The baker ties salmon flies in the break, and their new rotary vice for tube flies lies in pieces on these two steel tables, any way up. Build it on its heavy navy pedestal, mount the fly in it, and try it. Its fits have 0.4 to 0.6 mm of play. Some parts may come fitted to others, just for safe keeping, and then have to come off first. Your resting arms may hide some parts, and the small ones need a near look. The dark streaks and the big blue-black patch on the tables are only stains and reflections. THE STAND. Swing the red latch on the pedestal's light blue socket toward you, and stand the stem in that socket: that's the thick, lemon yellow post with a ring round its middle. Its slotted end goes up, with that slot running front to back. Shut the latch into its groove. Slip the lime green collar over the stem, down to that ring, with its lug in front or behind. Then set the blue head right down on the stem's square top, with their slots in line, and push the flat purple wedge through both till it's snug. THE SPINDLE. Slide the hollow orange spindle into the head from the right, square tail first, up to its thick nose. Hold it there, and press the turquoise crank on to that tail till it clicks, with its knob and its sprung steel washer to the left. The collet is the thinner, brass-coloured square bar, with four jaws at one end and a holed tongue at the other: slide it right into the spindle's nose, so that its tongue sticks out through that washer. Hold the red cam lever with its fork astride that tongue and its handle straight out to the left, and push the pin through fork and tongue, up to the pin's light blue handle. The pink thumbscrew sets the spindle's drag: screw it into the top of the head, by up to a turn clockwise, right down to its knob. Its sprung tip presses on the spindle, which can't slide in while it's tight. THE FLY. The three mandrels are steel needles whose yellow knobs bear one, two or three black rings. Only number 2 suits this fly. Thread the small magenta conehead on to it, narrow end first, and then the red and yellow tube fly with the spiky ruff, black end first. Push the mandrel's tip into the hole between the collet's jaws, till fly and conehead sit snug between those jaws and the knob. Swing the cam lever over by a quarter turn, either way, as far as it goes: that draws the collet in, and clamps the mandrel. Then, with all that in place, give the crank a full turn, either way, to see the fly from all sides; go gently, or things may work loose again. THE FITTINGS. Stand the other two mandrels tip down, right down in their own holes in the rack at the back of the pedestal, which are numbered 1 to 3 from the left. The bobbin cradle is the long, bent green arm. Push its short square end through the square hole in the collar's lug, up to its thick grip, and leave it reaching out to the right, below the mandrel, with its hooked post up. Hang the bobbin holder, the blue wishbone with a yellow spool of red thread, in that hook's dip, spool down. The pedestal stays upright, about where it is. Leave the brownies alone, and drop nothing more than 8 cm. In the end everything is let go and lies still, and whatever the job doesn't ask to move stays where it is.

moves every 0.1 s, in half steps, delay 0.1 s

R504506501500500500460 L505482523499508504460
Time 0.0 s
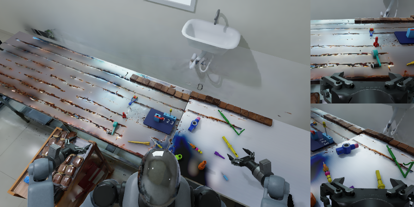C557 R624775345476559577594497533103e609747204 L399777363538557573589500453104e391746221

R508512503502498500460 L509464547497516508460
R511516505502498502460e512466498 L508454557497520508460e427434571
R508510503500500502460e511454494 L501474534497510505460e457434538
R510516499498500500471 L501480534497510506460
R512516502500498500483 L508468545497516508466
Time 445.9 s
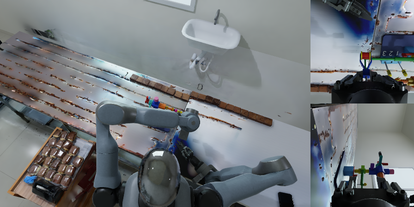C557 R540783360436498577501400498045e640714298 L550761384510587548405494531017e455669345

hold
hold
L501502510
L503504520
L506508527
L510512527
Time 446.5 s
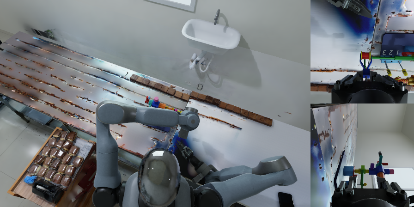C557 R540783360436498577501400498045e640714298 L551761387510587548405494530017e455670346

L506508515e500522516
L504510512e499522518
L505512509
L504512512
L505510509
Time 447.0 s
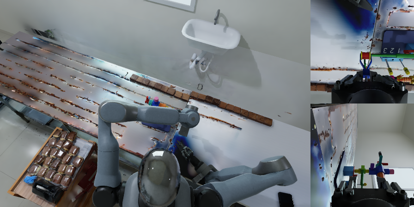C557 R540783360436498577501400498045e640714298 L552764391510587548405494530017e456674349

L503510506
L502510502e498518512
L500512502e496520515
L502512500
L500510502
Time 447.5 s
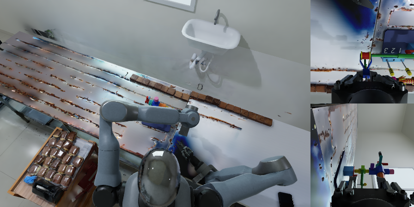C557 R540783360436498577501400498045e640714298 L552766392510587548405494530017e456676351

L500506500
L500504500
hold
hold
L500502500502502500520
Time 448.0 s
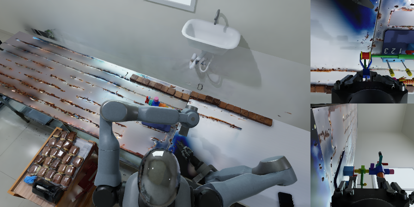C557 R540783360436498577501400498045e640714298 L552767393510587548405494530017e456677352

L500502500502502500520
L500502498500500500517
L500500500500500500506
hold
hold
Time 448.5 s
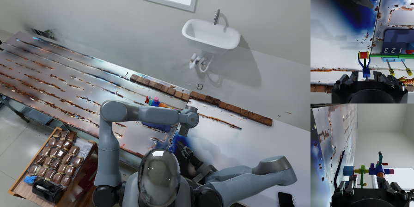C557 R540783360436498577501400498045e640714298 L552767393511587548405494531036e455677351

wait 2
L495464478
L488426459
L489400451
L487404451
L494444471e491460465
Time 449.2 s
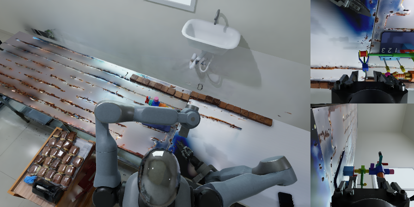C557 R540783360436498577501400498045e640714298 L550753385510587548405494531036e452671347

L499480492e499476480
hold
hold
hold
hold
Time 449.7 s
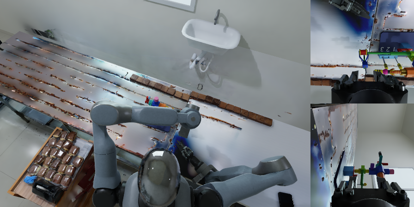C557 R540783360436498577501400498045e640714298 L549748383511587549405494531036e451667343

hold
hold
hold
hold
hold
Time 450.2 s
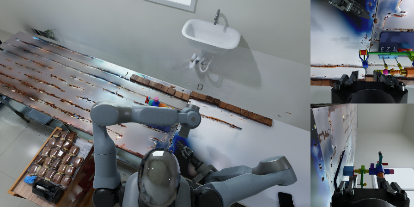C557 R540783360436498577501400498045e640714298 L549748382511587549405494531036e451667343

hold
hold
hold
hold
hold
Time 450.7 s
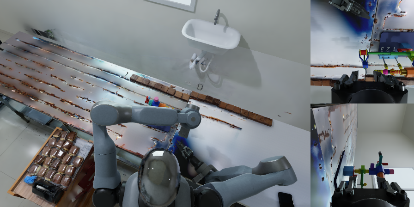C557 R540783360436498577501400498045e640714298 L549748382511587548405494531036e451667343

done
